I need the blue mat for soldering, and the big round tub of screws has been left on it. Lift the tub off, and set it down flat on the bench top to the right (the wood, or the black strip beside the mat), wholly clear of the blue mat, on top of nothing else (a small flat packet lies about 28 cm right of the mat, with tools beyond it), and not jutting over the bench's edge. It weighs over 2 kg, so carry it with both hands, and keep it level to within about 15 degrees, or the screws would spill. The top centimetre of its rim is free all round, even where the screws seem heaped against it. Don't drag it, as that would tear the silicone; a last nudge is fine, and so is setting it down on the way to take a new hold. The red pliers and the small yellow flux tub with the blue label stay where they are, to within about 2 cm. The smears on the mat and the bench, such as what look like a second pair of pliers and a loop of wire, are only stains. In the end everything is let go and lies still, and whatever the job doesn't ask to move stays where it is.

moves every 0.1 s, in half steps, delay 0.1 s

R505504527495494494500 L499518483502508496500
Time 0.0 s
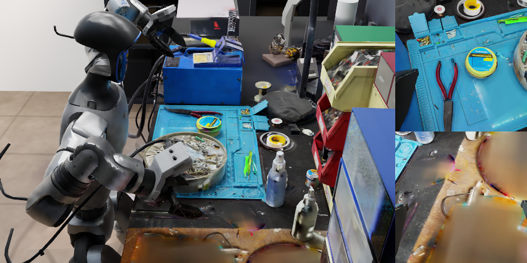C532 R500642416574560531534507406082e435634405 L490623553575559469463498407082e429621562

R508508556490488488500 L497536466503514495500
R509514584492478488492 L497556447502522496492
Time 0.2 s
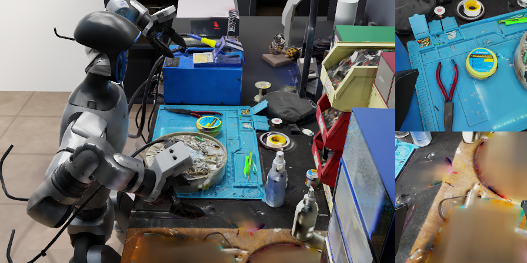C532 R501642416575559530533506406082e435634405 L490623553575558469462499407082e429622563

R507520589498474494492e498504501 L499568443500522500492e477542498
R509520590502472496495e497494500 L501568439497524500495e469538492
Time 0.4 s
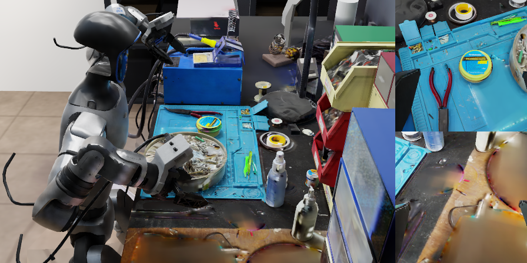C532 R502643424576556534540501408077e436637405 L490628548576554464456502410077e428629563

R508510567503480495500 L502546451497520500500
R510502567503476495493 L509542445496522495493
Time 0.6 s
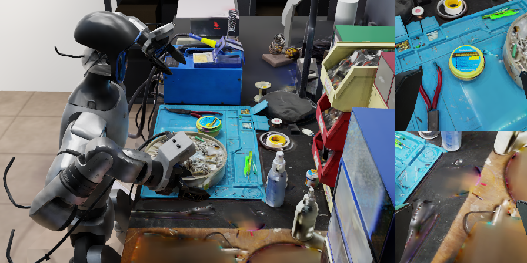C532 R503645431573556539547500412074e436636405 L490633544574554459451501413075e425632562

R511506572503472497493 L512548443495522494493
R511510575502470499500 L509552437495524494500
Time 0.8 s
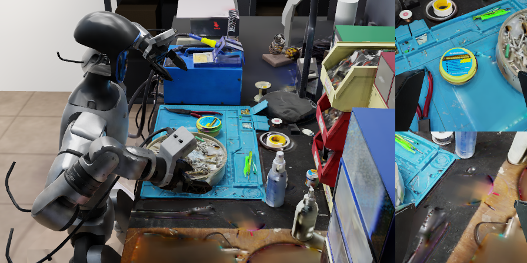C532 R504645437571554545553500415070e437636405 L491637540573552455447501415071e425635562

R510510573501466502494 L514554433493526495494
R510508570500462503494 L518552432495524494494
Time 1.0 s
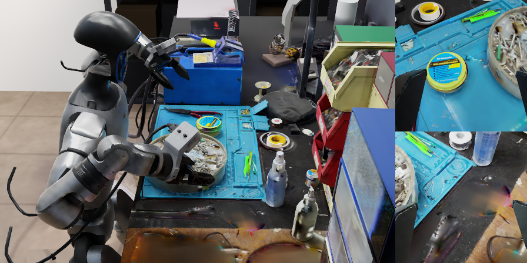C532 R505646443567554551561500421067e440634404 L492641535570549449441501419068e425639562

R509506550500470503500 L517540449496518495500
R510508539497470505494 L522538452496516495494
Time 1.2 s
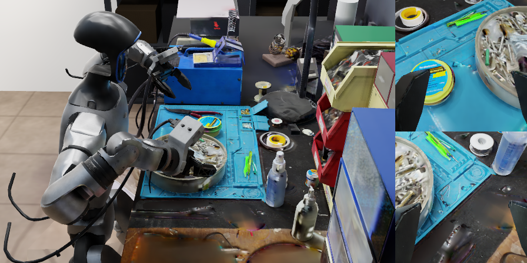C532 R506646449560555559570500429063e443630404 L493645529567547443435500424064e426642562

R508506540495464507494 L527538448495518494494
R508504540491458508492 L533538443495518491491
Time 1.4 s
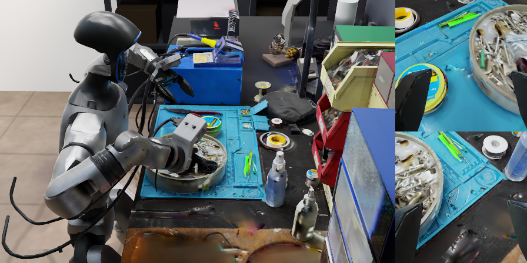C532 R506647453553557563577500436059e445625405 L495648525565545439432499426060e427643562

R506506532492460509494 L534536445496518493494
R504508520493462511492e565534502 L535532449496516495492
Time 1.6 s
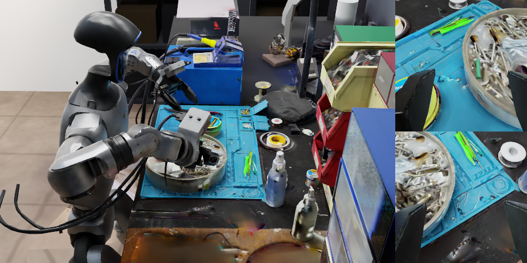C532 R507647456543562566585498447054e449615408 L498652521563542435429499430055e430645563

R506494532500458506494e590616476 L535528452497514497494
R520436536499452480492e578640462 L537524458497510497492
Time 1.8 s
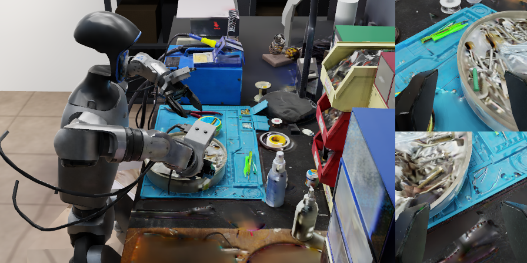C532 R504656457526569568588511455049e453607412 L501654516561540431425499433050e434645564

R523426530488446474494e581620478 L536520459497510497494
R517432523488446476492e581608484 L537516463497508497492e552470508
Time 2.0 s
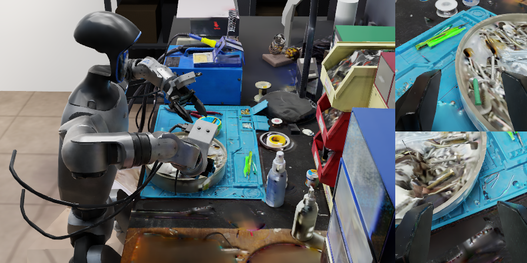C532 R503656459516570570593512467044e456612411 L505656513559539429423499436045e439644565

R515434514489450475494e575590489 L537514466499508498494e553462507
R516438500488458474492e559560492 L535508470500506500492
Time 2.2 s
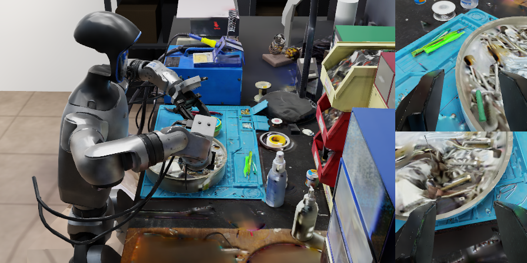C532 R503655462503572569598511485040e461616412 L508658510558538428422499437040e444642566

R499460496484460482494e550538491 L535504470500506500494
R476504497485458497500e549556487 L529504472501506504500
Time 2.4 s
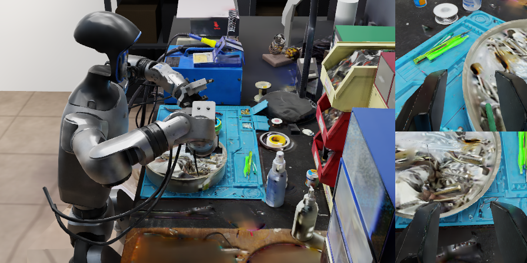C532 R505647463502575567600499498035e463616413 L512658508557538427421501439036e449638566

R465522496485460507500e551574483 L529506475502504506500
R459516504489456502500e550578478 L524512482506502510500
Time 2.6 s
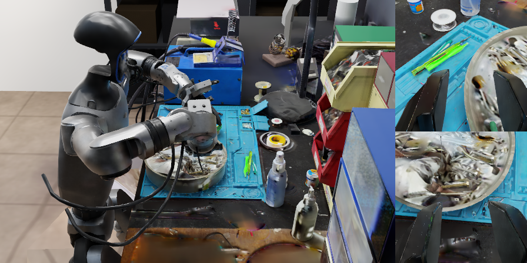C532 R502648462494577563600499510033e463613414 L515657505555538426419502441034e454636565

R454514511489452499500e550580478 L520518486510500515500
R443518520494452500500e546584474 L509522492517500520500
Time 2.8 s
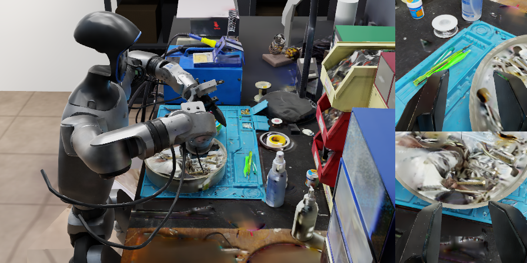C532 R498650462486579560598500522033e463613414 L518657503554540426419502441034e458636565

R436522526497454500500e542584472 L505514496521500519500
R450514524500466500500e540580473 L500508500517500514500
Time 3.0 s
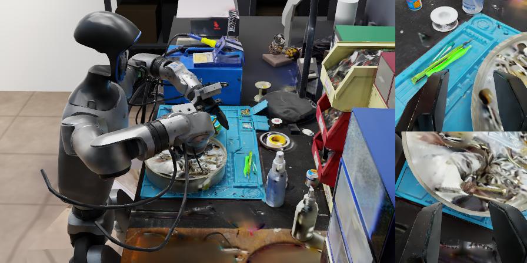C532 R493653464478580556594502535033e463613414 L519658502552546428419500441034e462637564

R451512532504472499500e538580473 L493508501517500514500
R452514533508476501500e536580474 L490504503518500511500
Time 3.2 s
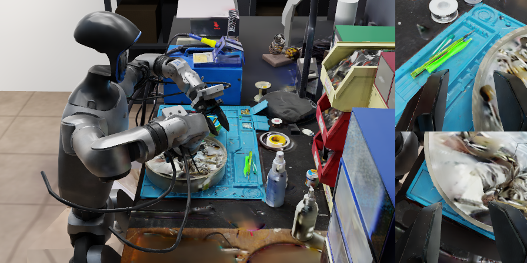C532 R488655465472580553590502544033e463614414 L519660502550553431419500441034e465637563

R449516533510478502500e536582474 L489498502516500510500
R457512529508482501500e536580474 L490498503513500510500
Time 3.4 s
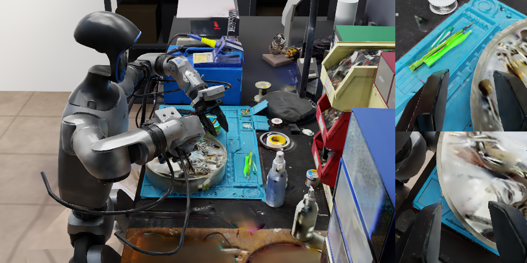C532 R483657468467578553587502550033e463615414 L518660502548558434419500441034e466637562

R471506522506488500500e537576476 L491496502511500507500
R479504518506490500500e536576477 L493496501508500503500
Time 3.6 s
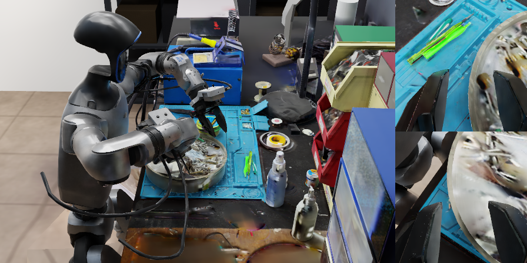C532 R479658470464576554584502554033e463616413 L518661502546562437419499441034e468636562

R482506516504494502500e539578477 L493494501507500502500
R480506517505494503500e539580477 L494492500506502500500
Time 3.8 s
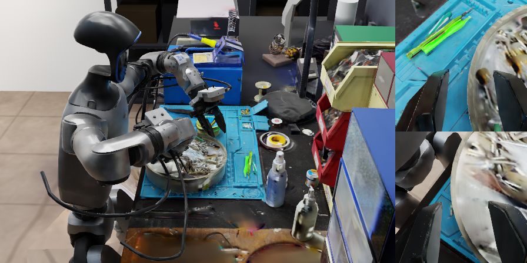C532 R477659471463576554583501555033e463616413 L517662503545565439420499440034e468636561

R483506514504494505500e539580477 L494490500506502500500
R486504512503494503500e540580479 L497490500
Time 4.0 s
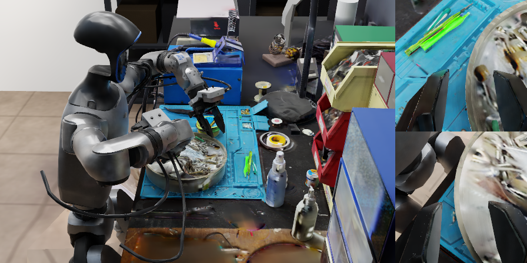C532 R476660472462575555583500556033e463616413 L516662503544567440420499441034e469635561

R489502512e540582479 L496490498502502499500
R490502513503496503500e540584479 L497488500502502499500
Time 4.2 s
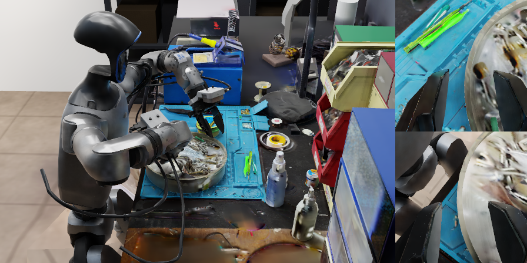C532 R475660473462574555582500557033e463616413 L516662503543568441419499441034e469635561

R489502512503496503500e540586479 L497488500503500497500
R489502512503496503500e541586481 L499488498503500497500e509502495
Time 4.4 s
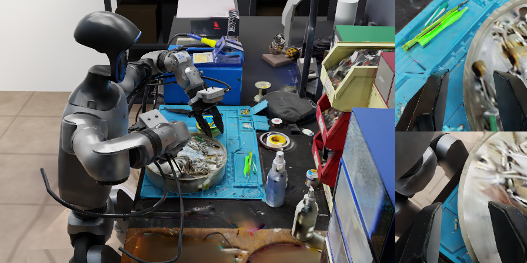C532 R474661474462574556582500557033e463616413 L516662503543569441419499441034e469635561

R495500510e541586481 L499488498e507504496
R501498507e541584481 L502484499
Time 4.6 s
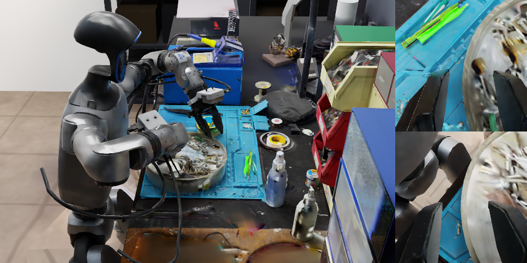C532 R473661474461573556582500557033e463617413 L515663503542570442420499441034e470635561

R502496506e541584481 L504484502
R504496505e541584481 L503488497
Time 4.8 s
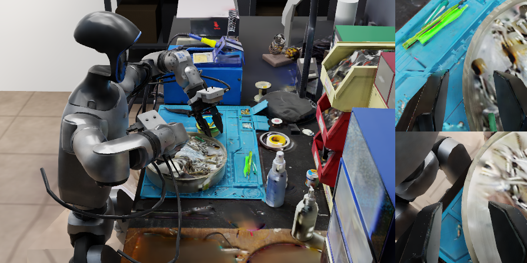C532 R473661474461573556582500557033e463617413 L515662504543570442420500440034e470636560

R504498505e541584481 L502492499
R504498505e541584481 L500496497
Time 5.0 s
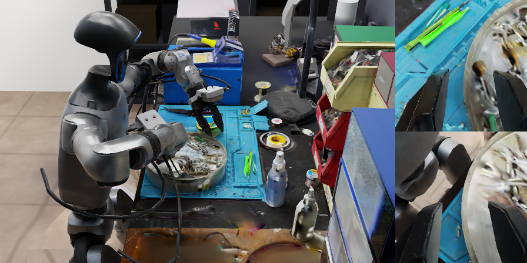C532 R472661474461573556582499558033e463617413 L515661503543569442420500440034e470636560

R504498505e541584481
R504498505e541584481
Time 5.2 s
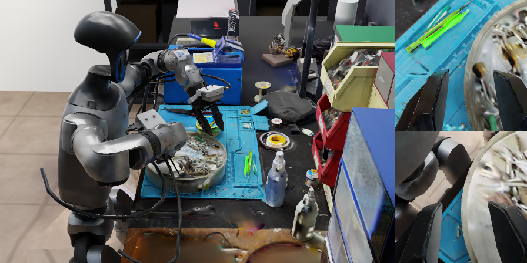C532 R472661475461573556582499558033e463617413 L516661503544569442420501441034e470636560

R504500502e541584481
R504500502e541584481
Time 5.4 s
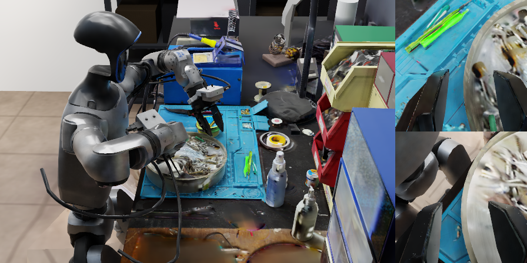C532 R472661475461573557582499558033e463616413 L516661503543569442419501441034e470636560

R504500502e541584481
R504500502e541584481
R504500502e541584481
R497504508501510502500 L503502492500510500500
R493506516501520502500 L507504484500520500500
R488512520503528503500 L517514483502526499500
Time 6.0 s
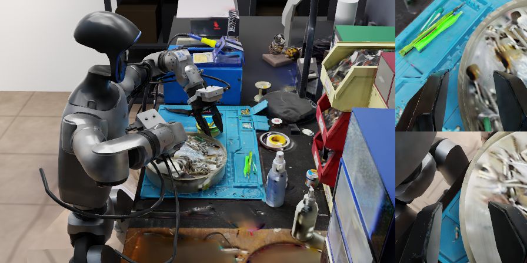C532 R472661476463572558584498555033e463616413 L515660501540568439417499445034e471636560

R487518522503530503500 L518524487506526500500
R488526520503526503500 L517530489504522499500
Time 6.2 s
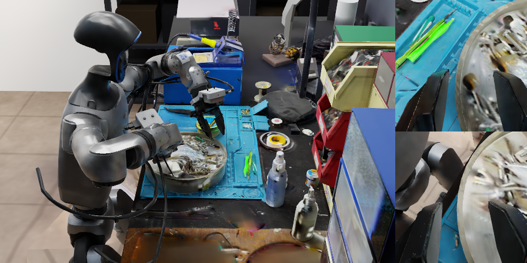C532 R472662478469572562588497547033e462616412 L516661499534568435412499452034e474638558

R487532516501522504500 L516532491503518497500
R492534509501514504500 L510534497503512497500
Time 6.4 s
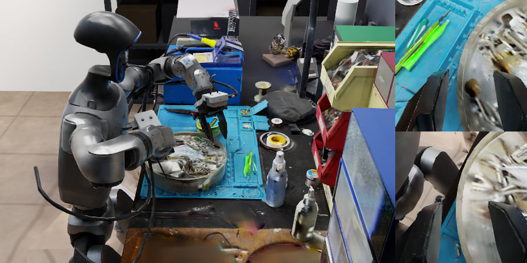C532 R471664479474571565592497540033e462617412 L517663498530568433409499458034e475639557

R491532505500506503500 L507534499504506499500
R496528501 L504528502
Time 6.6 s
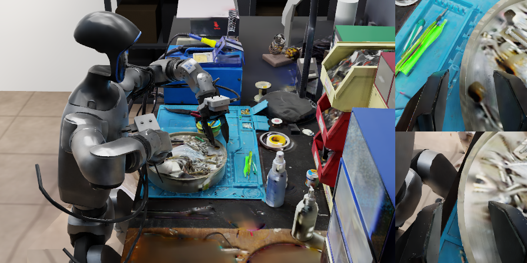C532 R470666480476570567593498535033e462617412 L518666497528568432408499462034e476640557

R496522501 L503524503
R496518498498498501495 L503518503502500499494
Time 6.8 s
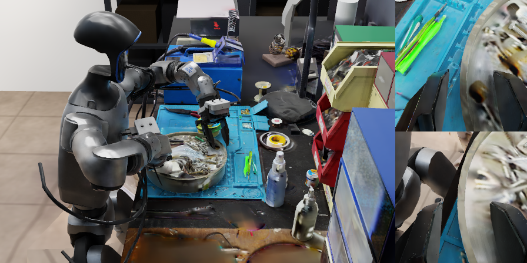C532 R470668480476570567594498535033e463618412 L518668497527569433407499462034e475641557

R497514500498498501495 L501512502502500499494
R497510500500498503469 L501506502502500499469
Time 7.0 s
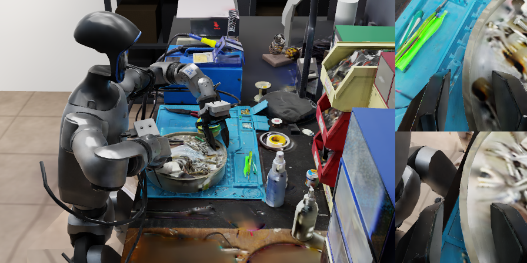C532 R470669480476570567594498535030e463619412 L518669497527569433408499462030e475641557

R496506501500498503471 L501506502502500499471
R497506503500498503485 L498506501500502500486
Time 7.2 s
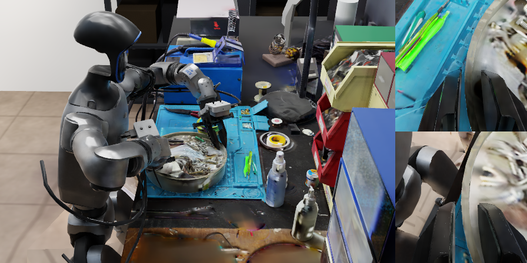C532 R470670480477570567594498535010e463619412 L519669498529568433408501461011e475641557

R494506500 L493506498500504503494
R494506500 L493506498500502503494
